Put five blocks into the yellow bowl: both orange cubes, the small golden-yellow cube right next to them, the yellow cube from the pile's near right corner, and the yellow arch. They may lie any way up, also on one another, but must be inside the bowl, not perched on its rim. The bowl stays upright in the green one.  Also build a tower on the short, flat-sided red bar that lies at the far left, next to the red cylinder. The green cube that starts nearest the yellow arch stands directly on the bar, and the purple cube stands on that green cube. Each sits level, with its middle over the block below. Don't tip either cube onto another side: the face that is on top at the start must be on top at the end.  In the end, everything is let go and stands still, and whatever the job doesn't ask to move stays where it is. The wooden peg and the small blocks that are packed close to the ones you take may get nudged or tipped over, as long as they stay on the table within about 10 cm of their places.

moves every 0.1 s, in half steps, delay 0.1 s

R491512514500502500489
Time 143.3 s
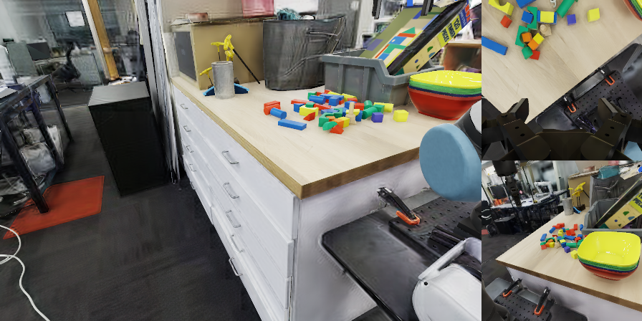C528 R587503411501600498596499473085

R484524529501504502489
R469548556501510502489
R460564570498514501500
R448582587498520501500
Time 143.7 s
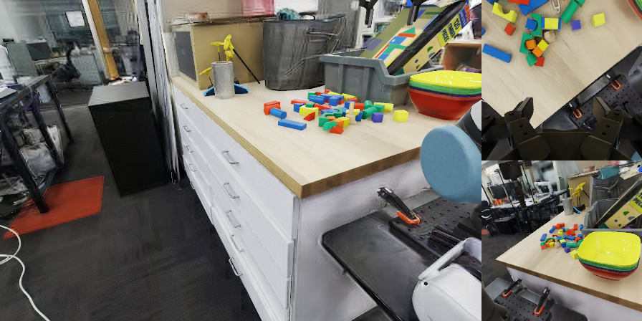C528 R583508418500600500595500469074

R445586594498524501500
R443590598500528500500
R442590596499530498500
R442590596499530498500
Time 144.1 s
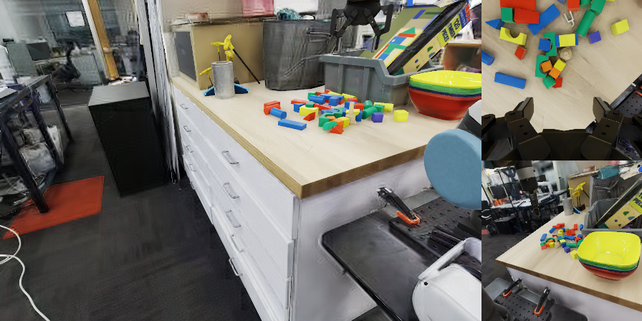C528 R573523435500600500589500454073

R443588598500530500500
R443590598500526500500
R445590596500524500500
R449586586499518498500
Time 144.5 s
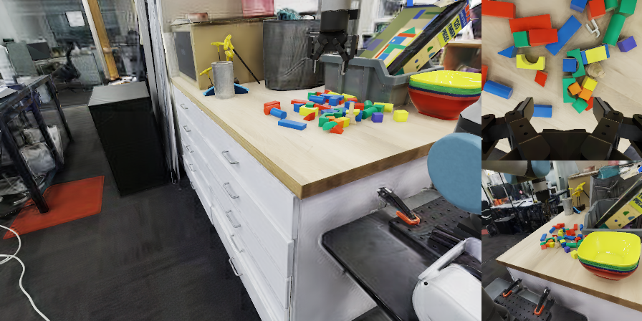C528 R563539454500600500579500439073

R455578576499514498500
R467560552499508498500
R476546538
R489524516
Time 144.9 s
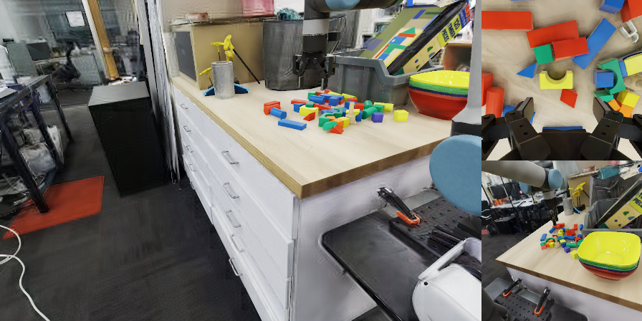C528 R555551467500600500574500432073

R495512506
hold
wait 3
R500522497
R499544496500498500500
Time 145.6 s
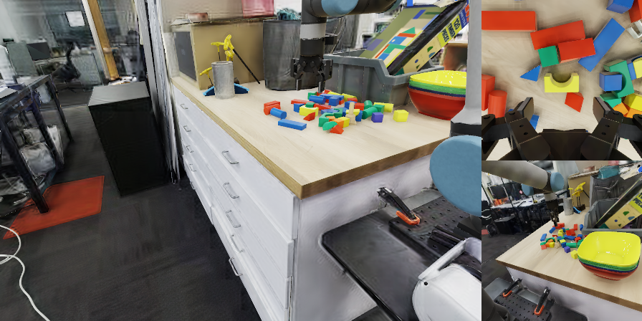C528 R554554469500600500573500432073

R499564496
R498568497
R500554497
R500538497
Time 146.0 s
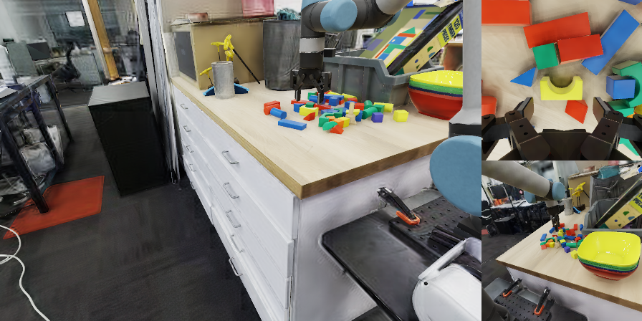C528 R554564468500600500574500433073

R500526497
R502526499
R502526499
R502526499
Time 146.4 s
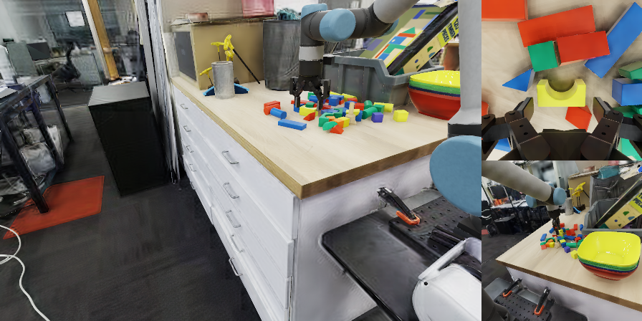C528 R554569468500600500574500433073

R502516499
R502506499
hold
R502498499
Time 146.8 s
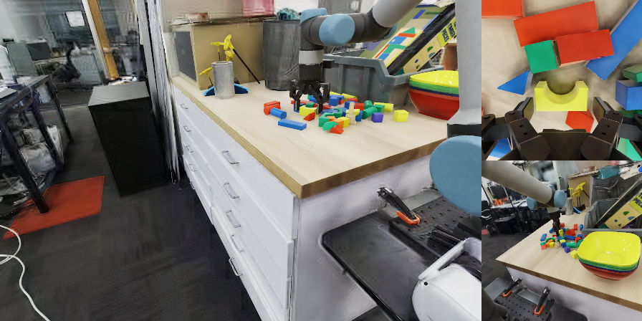C528 R554571468500600500574500433073

R502498499500500500460
R502498499500500500460
R500498500500500500460
R500498500500500500460
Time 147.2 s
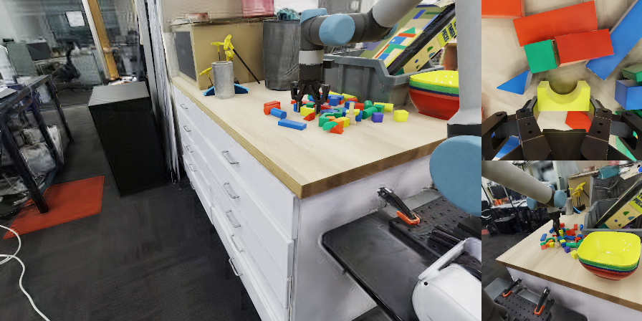C528 R554571468500600500574500433056

R500498500500500500460
R500498500500500500460
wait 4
R500484500
R500470500
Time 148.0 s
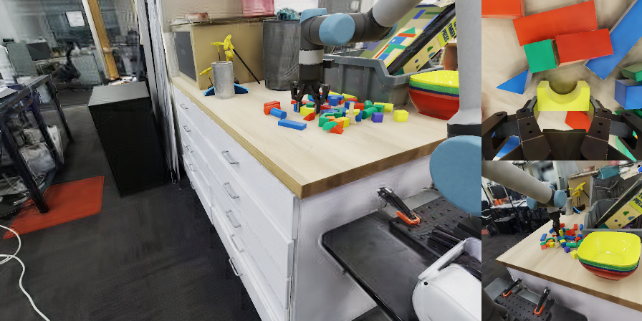C528 R554571468501600500574499433056

R501448502
R501438502
R501440502
R500452500
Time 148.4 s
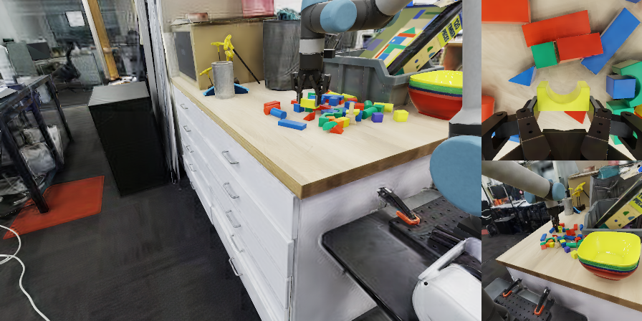C528 R554562468501600500574499433056

R501474502
R501488502
hold
hold
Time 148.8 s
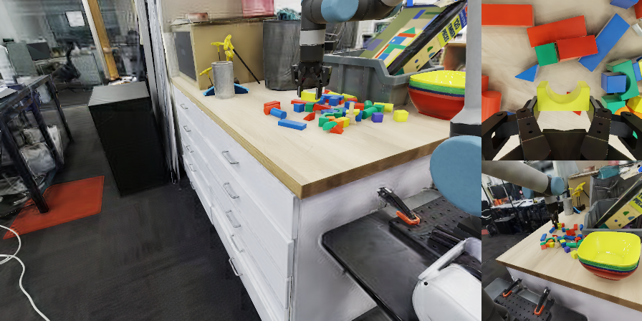C528 R554557468501600500574499433056

R513482498
R526466495
R558442487500490500490
R578432481500482500490
R610434473500470500490
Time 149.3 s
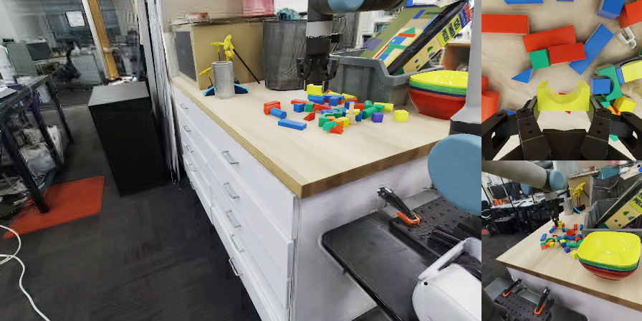C528 R561550466500600500576500435056

R626448468500466500490
R638464464498458501490
R641472464498456501490
R641478464500452500490
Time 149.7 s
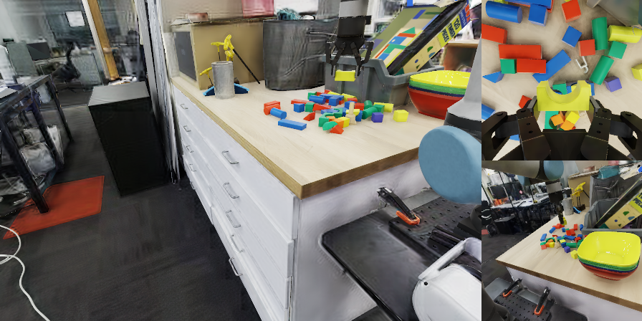C528 R584540461500600500589500455056

R641478464500450500490
R640480470500448500490
R642482476498448501490
R644490485498448501490
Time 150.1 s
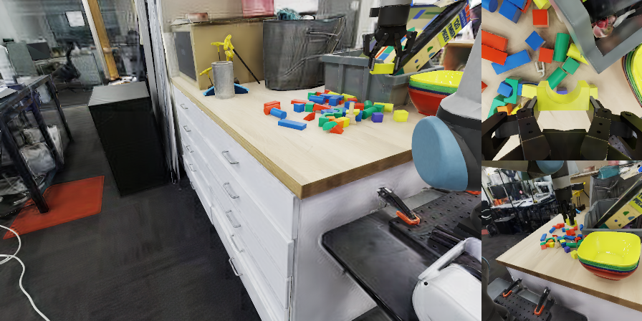C528 R610536455500600500599500486056

R644494489498450501490
R644498499500452500490
R645498506500456500490
R641520512500460500490
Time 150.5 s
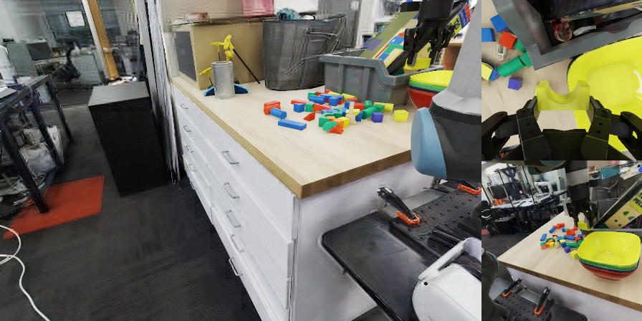C528 R637534454500600500598500518056

R636540511500466500490
R595582506500476500490
R556612505498486501490
R518612501
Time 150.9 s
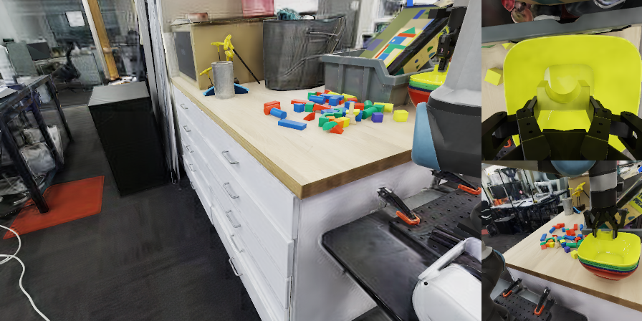C528 R658543456501600501593499537056

R507592500
R499564498
R499550498
R499528498
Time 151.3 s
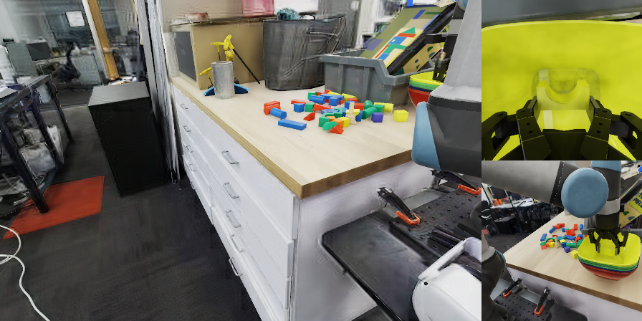C528 R660558456500600500592500539056

R498516497
R499508498
R498506497
R499506498
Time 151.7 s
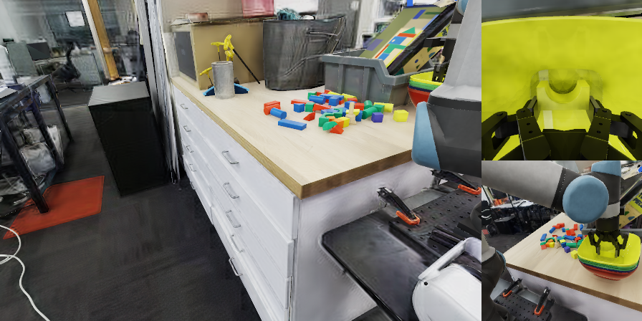C528 R660560456500600500592500539056

R499504498
hold
hold
hold
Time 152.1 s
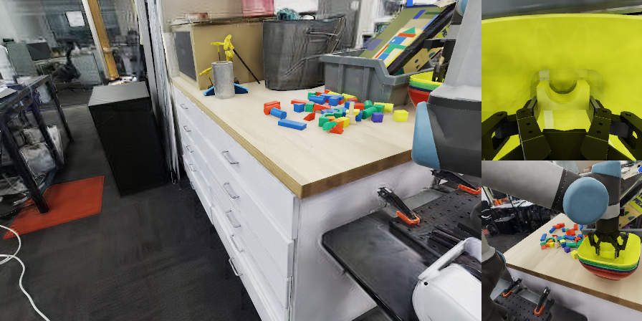C528 R660560456500600500592500538056

hold
R500500500500500500516
R500500500500500500516
R500478500500500500516
R500454500500500500511
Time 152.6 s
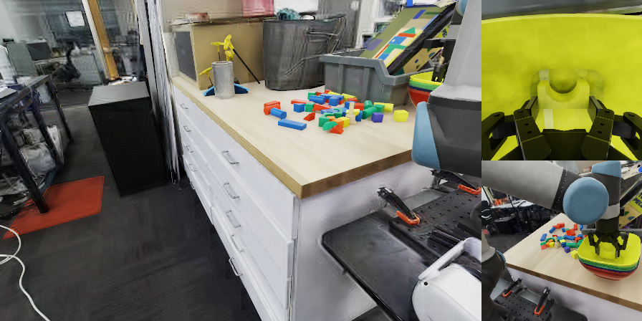C528 R660560456500600500592500538066

R496410498
R491384494
R456382471515512504471
R420402450529522508471
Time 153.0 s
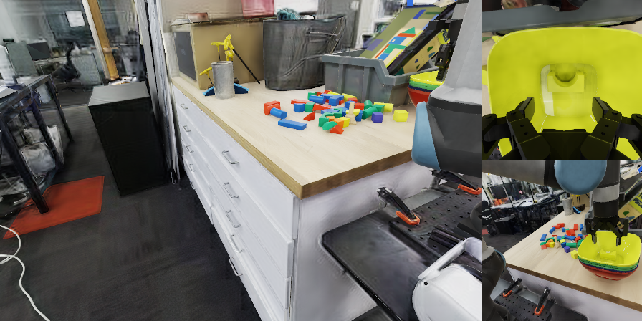C528 R658545455499600500593501538071

R386442428547536512473
R377472422552540513489
R373500418557544510500
R374506419556542505500
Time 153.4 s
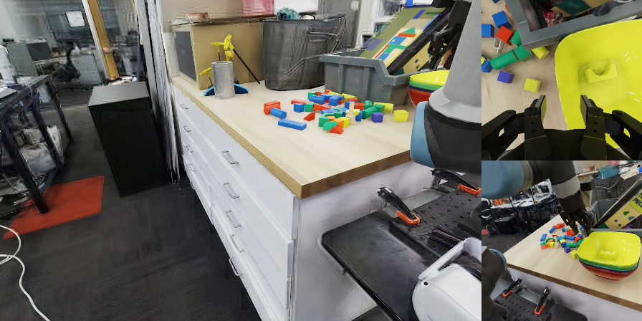C528 R638536442495596529599500516043

R403546438547536502500
R431578454537528500500
R466584478519514498500
R480564487507504500500
